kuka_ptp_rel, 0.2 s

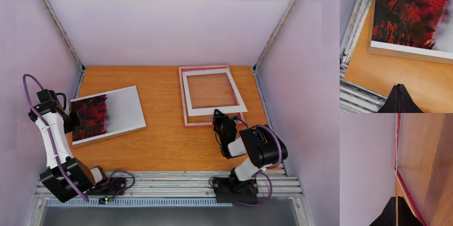R joints 14 92 10 69 10 89, 351 -245 105, 97 7 -24, -23 -7 -97, 1. L joints 30 70 69 -74 2 5, 210 421 201, 23 10 -97, 43 -91 0, 0. Camera -163 4 967, 51 -1 -86, 0 -100 1

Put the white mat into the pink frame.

R: PTP_REL {A1 0.69, A2 2.09, A3 0.04, A4 2.15, A5 0.47, A6 1.11}
R: GRIP(0.0)
